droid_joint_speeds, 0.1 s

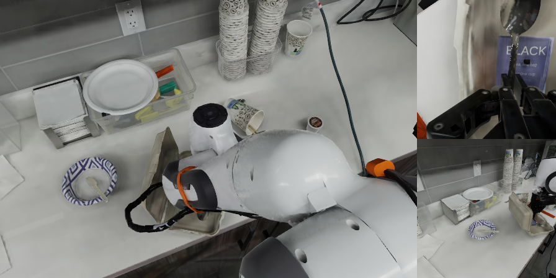R joints -25 -4 12 -153 1 151 30, 406 -94 35, 0 0 -100, 70 71 0, 11. Camera 99 131 907, 42 -31 -85, -58 -81 0

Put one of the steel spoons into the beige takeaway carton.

[0.00, 0.00, 0.00, 0.00, 0.00, 0.00, 0.00, 1.00]
